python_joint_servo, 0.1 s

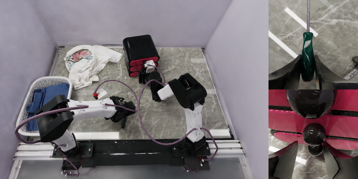R joints 28 123 51 59 8 1, 468 -73 53, 91 35 -21, 35 -94 0, 54. L joints -62 96 56 -64 -48 -109, 201 147 74, 58 49 -65, 66 -75 1, 27. Camera -123 9 860, 50 -2 -86, -2 -100 2
right.servo_j([0.495, 2.152, 0.896, 1.032, 0.137, 0.021])
right.gripper.move(0.054)
left.servo_j([-1.077, 1.675, 0.982, -1.123, -0.843, -1.905])
left.gripper.move(0.027)

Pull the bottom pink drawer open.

right.servo_j([0.474, 2.174, 0.937, 0.988, 0.112, 0.005])
left.servo_j([-1.078, 1.664, 1.002, -1.175, -0.842, -1.906])
left.gripper.move(0.000)
